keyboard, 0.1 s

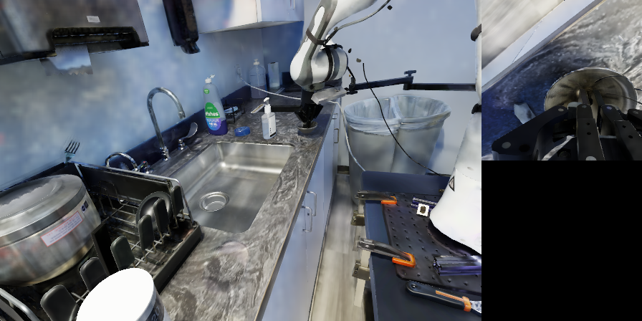R 231 361 940, -8 98 17, -89 1 -45, 9. Camera 402, -6 46 89, 99 14 0

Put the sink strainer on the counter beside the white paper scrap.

> a1 f2 s1 x9
